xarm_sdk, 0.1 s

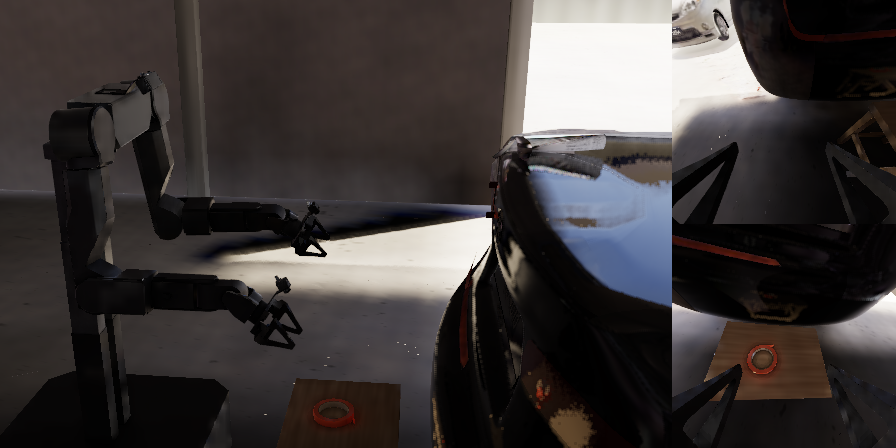R 606 -275 735, 83 -9 -54, -1 -99 15, 99. L 611 269 748, 85 8 -52, 2 -99 -13, 99. Base. Camera 877 -1834 1590, -10 93 -34, 99 11 0
right.set_servo_cartesian([606.0, -274.7, 734.5, 164.1, -55.5, 12.6])
right.set_gripper_position(843)
left.set_servo_cartesian([610.6, 268.9, 748.3, -166.2, -57.9, -10.6])
left.set_gripper_position(840)
base.move(0.0, 0.0, 0.0)

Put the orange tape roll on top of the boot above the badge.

right.set_servo_cartesian([606.0, -274.8, 734.6, 164.1, -55.5, 12.5])
base.move(7.5, 6.2, 0.0)
